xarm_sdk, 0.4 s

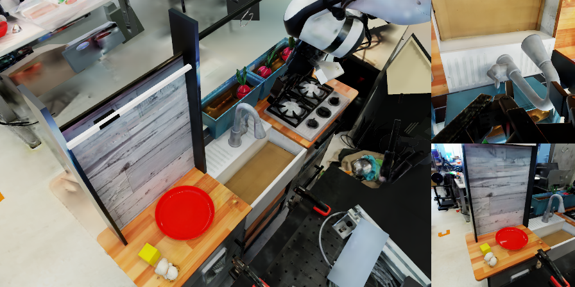R 580 -284 239, 21 37 -91, -7 93 36, 45. Camera 219 348 916, 43 -44 -79, -72 -70 0
arm.set_servo_cartesian([579.5, -284.1, 239.2, 158.3, 12.9, 179.1])
arm.set_gripper_position(439)

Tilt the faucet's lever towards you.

arm.set_servo_cartesian([649.2, -292.7, 149.2, 150.2, 17.3, 178.3])
arm.set_gripper_position(438)
